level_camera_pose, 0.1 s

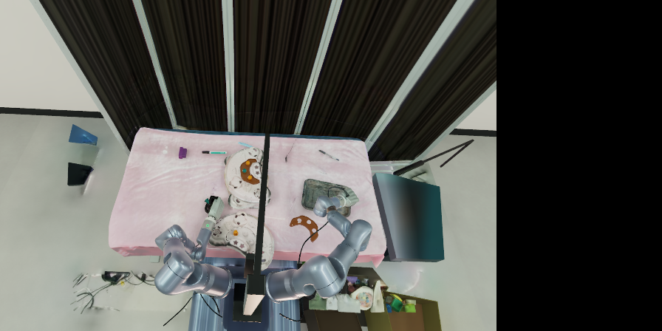R 503 1323 591, -25 87 42, 86 0 52, 30, tips -20 94 119, -36 122 139, -40 79 98, -50 82 79, -68 78 74. L -173 1369 583, -57 58 58, 71 0 70, 17, tips -11 94 111, 6 114 138, 15 78 86, 28 81 72, 46 79 68. Camera 1382, 2 86 51, 100 -3 0
R626831398475587542586500552030t500500500i500500500m500500500r500500500l500500500 L457842396443558558571500570017t500500500i500500500m500500500r500500500l500500500

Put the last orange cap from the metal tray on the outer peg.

R628831399476587544588500547036 L457842396443558558571500570009
